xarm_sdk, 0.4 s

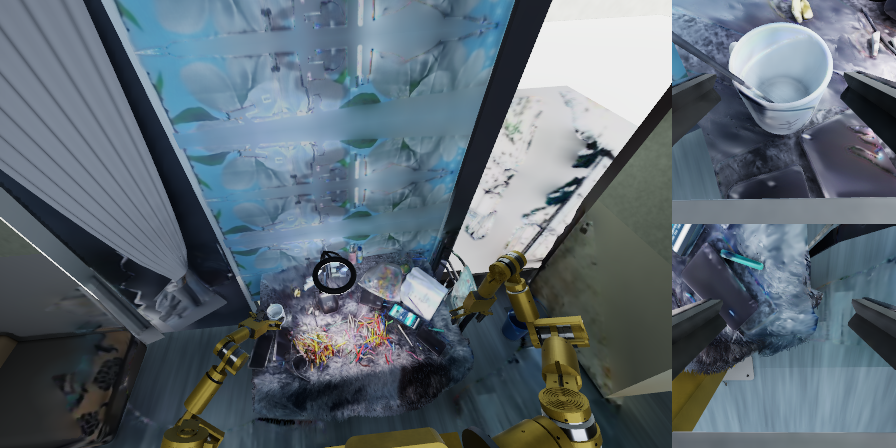R 441 -468 163, 3 0 -100, -1 -100 0, 91. L 609 346 74, 64 -30 -71, -43 -91 0, 91. Camera -58 78 1318, 70 -4 -71, -9 -99 -3
right.set_servo_cartesian([440.8, -467.9, 162.6, -179.9, -1.6, -0.7])
right.set_gripper_position(850)
left.set_servo_cartesian([609.3, 346.1, 73.6, 179.9, -45.0, -25.1])
left.set_gripper_position(850)

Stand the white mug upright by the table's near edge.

right.set_servo_cartesian([442.9, -468.6, 163.6, -180.0, -1.6, -0.7])
left.set_servo_cartesian([623.7, 339.1, 57.3, 180.0, -44.9, -25.2])
